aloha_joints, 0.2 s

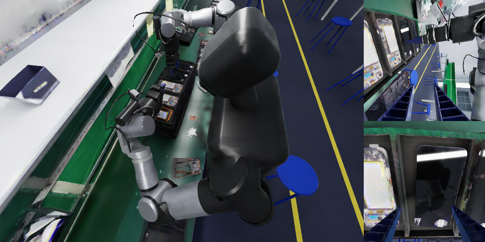R joints -83 -96 74 -90 -105 87 -69, 342 -434 270, 0 -1 -100, -8 -100 1, 78. L joints -53 26 -26 -110 87 59 36, 322 -167 393, 1 -97 -26, -15 -26 95, 32. Camera 127 285 884, 12 -50 -86, -97 -23 0
[-0.916, 0.452, -0.456, -1.924, 1.510, 1.034, 0.622, 0.30, -1.444, -1.667, 1.294, -1.577, -1.836, 1.511, -1.211, 0.75]

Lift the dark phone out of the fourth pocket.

[-0.916, 0.452, -0.456, -1.924, 1.510, 1.034, 0.622, 0.31, -1.439, -1.676, 1.297, -1.560, -1.841, 1.513, -1.233, 0.75]
